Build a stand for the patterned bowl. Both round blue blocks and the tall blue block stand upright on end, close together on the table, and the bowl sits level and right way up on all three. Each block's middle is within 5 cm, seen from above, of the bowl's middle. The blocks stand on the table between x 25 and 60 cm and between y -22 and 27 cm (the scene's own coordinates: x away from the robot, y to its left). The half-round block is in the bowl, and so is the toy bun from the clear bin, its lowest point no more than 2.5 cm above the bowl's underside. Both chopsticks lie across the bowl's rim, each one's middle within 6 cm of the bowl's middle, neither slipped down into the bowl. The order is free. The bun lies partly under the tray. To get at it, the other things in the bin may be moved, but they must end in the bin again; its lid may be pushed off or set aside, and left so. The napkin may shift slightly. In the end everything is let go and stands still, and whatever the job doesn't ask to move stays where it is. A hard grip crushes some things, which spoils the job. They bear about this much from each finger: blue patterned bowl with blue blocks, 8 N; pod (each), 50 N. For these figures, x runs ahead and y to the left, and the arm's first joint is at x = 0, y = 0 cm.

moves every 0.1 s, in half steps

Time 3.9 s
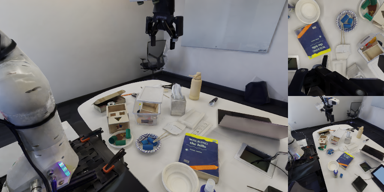C527 R519524390500600506432496573088e415452326

R502530507498500501491
R505558514497498503491
R509584521495498503494
R509574521
R508578525495496503500
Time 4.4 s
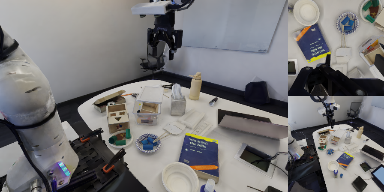C527 R520534391498600503431496573079e418452329

R507580527495496503500
R508586529496496501500
R506570524
R506574524496496501491
R508576525495498503491
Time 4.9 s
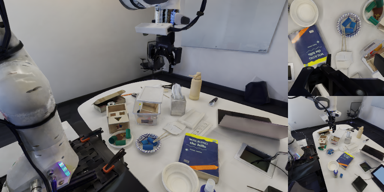C527 R521548395496600500430497571073e424451334

R508586529495496503493
R508570525
R507574527498498501500
R507578527498498501500
R506586531497498503500
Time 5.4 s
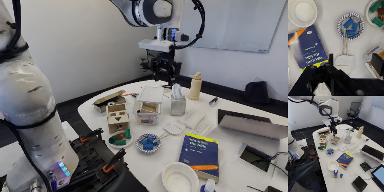C527 R523563398495600496429499570070e431452341

R503570526
R505574528497498503491
R506578531497498503491
R509586534497498503494
R508570531
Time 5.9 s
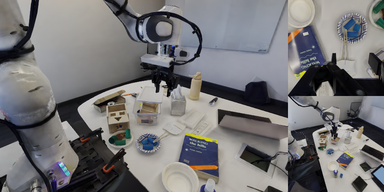C527 R523578401492599493428500569061e440454349

R510574532497500503500
R514576533497500503500
R517582538497498503500
R516568533
R515572535497498503492
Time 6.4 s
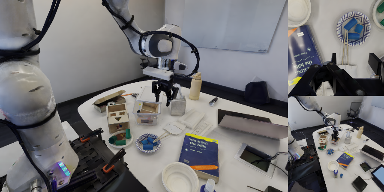C527 R524592404491599490427500568060e448458357

R517576536497498503492
R518586538496498505494
R517570536
R517576536497500503500
R519580536497498503500
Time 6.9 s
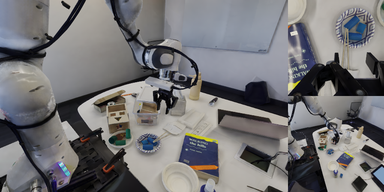C527 R525605408488598487426500567053e456464365

R518588538497498503500
R516572533
R517576536497500503491
R517580536497500503491
R518586538497498503494
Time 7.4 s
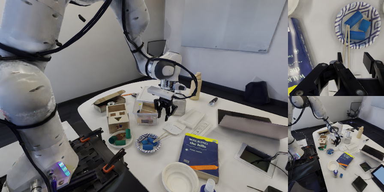C527 R526620411486598484425500566043e464473374

R517574536
R516570533497500503500
R514560531
R515550529
R513544527499502502500
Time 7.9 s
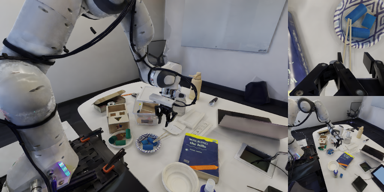C527 R527632414484597481424500565043e470482380

R512536524
R510530524
R509526521500502500500
R507522521
R507522519500502500500
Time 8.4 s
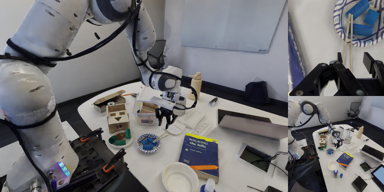C527 R528637416484597480423500564043e472487382

R507522519
R505518518
R506512516
R504508516
R505504514
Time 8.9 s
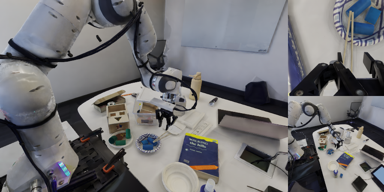C527 R529639416483597480423500564043e473489383

R503502513
R503502513
R503502511
R502502509
R501502504
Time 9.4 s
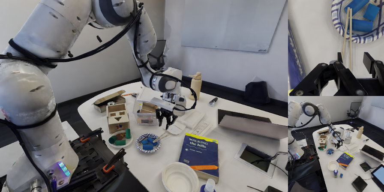C527 R529639418483597481424500565043e473490384

hold
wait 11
R498528499
R500552500
R500556500
R503564503
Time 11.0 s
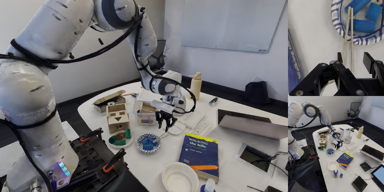C527 R528644417483597480424500565043e474493385

R505560505
R506554508
R506546510
R506538510
R506532510
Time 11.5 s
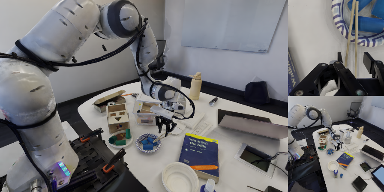C527 R529652417483596479424501565043e476499387

R504528509
R504528509
R502528509
R502528509
R502522509
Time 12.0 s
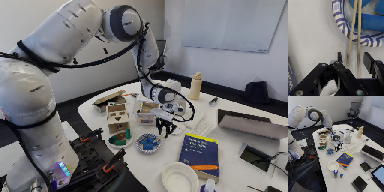C527 R529656417483596479424501565043e477501388

R502516509
R502512509
R502508509
R500508508
R498506506
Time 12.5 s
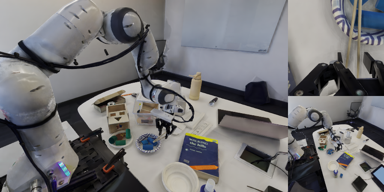C527 R529658418484597480424501565043e478503389

hold
hold
hold
hold
hold
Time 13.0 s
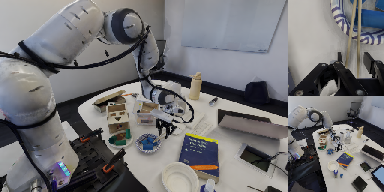C527 R529658418483597481424500565043e478503388

hold
hold
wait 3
R501498498498500499460
R501498498498500499460
R501498498498500499460
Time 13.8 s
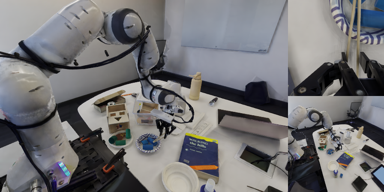C527 R529658419483597481424500565025e478503388

R501498498498500499470
R501498498498500499481
R501498498498500499490
R501498498498500499492
R501498498498500499492
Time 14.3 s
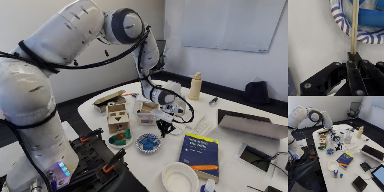C527 R529658419483597481424500565008e478503388

R501498498498500499492
hold
hold
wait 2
R494480492492502506492
R489462487487502511492
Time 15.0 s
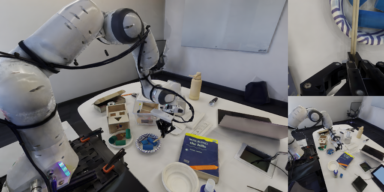C527 R529657418482596479425500566008e478503388

R483452479489500511492
R476446473491500510492
R465454463496500505492
R451460451500500500492
R425468454510494494492
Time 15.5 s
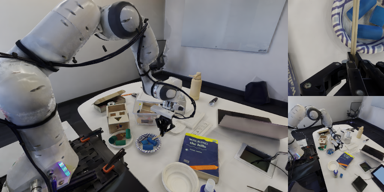C527 R526651414478594475425500566008e476498387

R407470462520488489492
R418474473517488490492
R407470485522482487492
R402468494527478485492
R414470495527480487492
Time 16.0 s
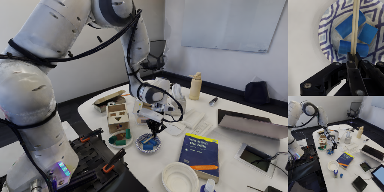C527 R513650412488598484421500561008e471489385

R411472492527480487492
R417472492525480484492
R423474493525480484492
R440474492518484488492
R457486492512488493492
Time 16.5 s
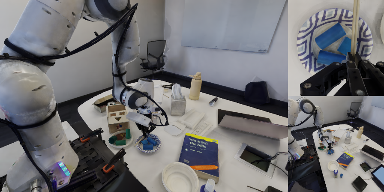C527 R500650412497600495416500554008e468484384

R472496494510490494492
R480504499510490494492
R484510500508490494492
R484514500507492496492
R488512499507492498492
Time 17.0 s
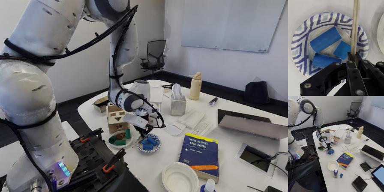C527 R498651411499600497415500553008e468485384

R490512499505492497492
R494514500505494497492
R496516501505494497492
R498514501505494497492
R497510503505494497492
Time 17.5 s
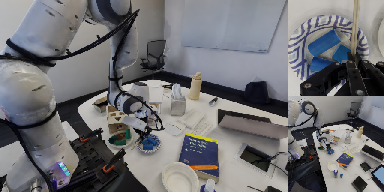C527 R497654410499600498415501552008e469487385

R498506506504494499492
R500502506504494499492
R502500507504494499492
R502500507505494497492
R502500507504496499492
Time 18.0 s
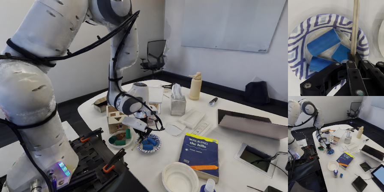C527 R497654411500600498414501551008e469487385

hold
hold
hold
hold
hold
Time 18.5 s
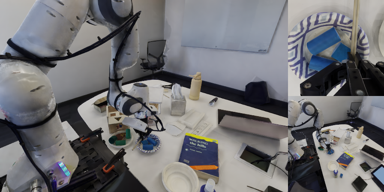C527 R497654411500600500414500550008e470487385

hold
hold
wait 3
R499500498500500500514
R499500498500500500509
R499500498500500500508
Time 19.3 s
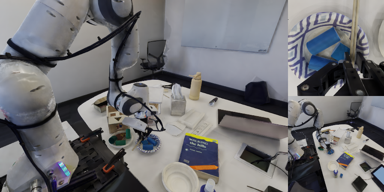C527 R497654411500600500413500550017e470487385

hold
hold
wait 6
R500460500500496500500
R502422499499490502500
R504376495500466508509
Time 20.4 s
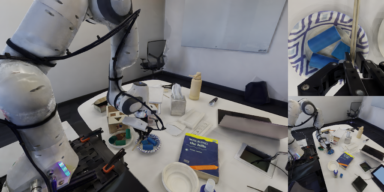C527 R497652412500600500412500547018e469484382

R504340487500442515509
R506316477503424519513
R512308466504412522507
R514324456506402522512
R511346453510394524507
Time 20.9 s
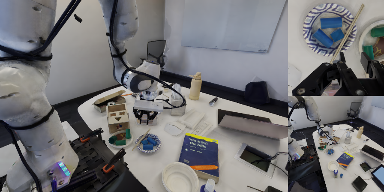C527 R500623410486599502401486498037e463467360

R508384457514392525505
R509412467520390526500
R515444475525390528500
R520466479529392529500
R522496481534394528500
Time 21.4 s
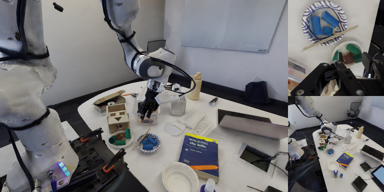C527 R502611403472596500425478438040e458461351

R525522486537394531500
R523568492539402532500
R522608494538408529500
R519640497532428526500
R516660502525444522500
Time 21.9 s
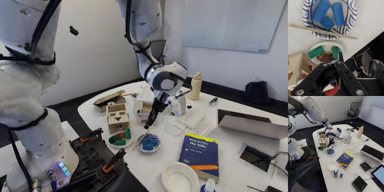C527 R503623399456590501481491402040e475473347

R517670505520458516500
R521674506517464513500
R521628506510474507500
R521580506505484504500
R523538506500490500500e523542508
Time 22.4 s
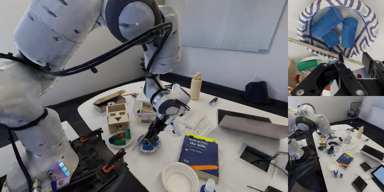C527 R503647399449586503498502400040e492493346

R524512503497492497500
R521502500495494496500
R515500498494496498500
R507500496494496500500
R504502495494498500500
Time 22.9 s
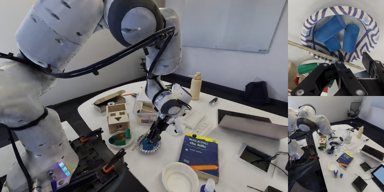C527 R506647400450587501501502400040e493494347

R499502496
R499504496
R499504496
R499504496
hold
